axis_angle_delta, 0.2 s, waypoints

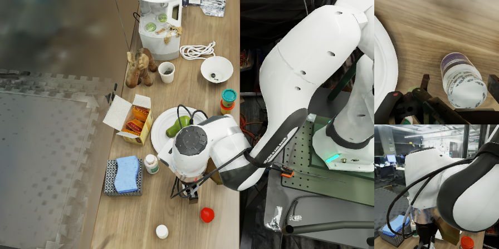R 452 288 52, 0 1 -100, -42 91 1, 72. Camera 387 543 1000, 12 -43 -89, -97 -26 0

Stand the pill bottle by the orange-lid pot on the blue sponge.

position: 0.0 0.0 0.0; gripper: 6.7
